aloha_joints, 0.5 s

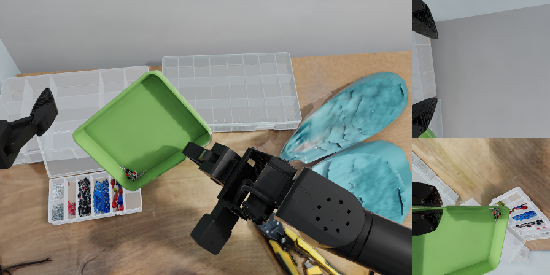R joints -40 -38 64 -106 59 8 43, 531 2 150, 63 46 -63, 25 64 73, 2. L joints -8 22 10 -131 34 61 5, 585 270 324, 95 -15 -28, -15 -99 2, 92. Camera 139 -1 874, 50 -4 -86, -8 -100 0
[-0.146, 0.383, 0.176, -2.281, 0.600, 1.059, 0.091, 1.00, -0.705, -0.658, 1.124, -1.857, 1.026, 0.138, 0.753, 0.02]

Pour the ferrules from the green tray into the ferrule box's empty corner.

[-0.146, 0.383, 0.176, -2.281, 0.600, 1.059, 0.091, 1.00, -0.692, -0.661, 1.137, -1.870, 1.076, 0.165, 0.733, 0.00]
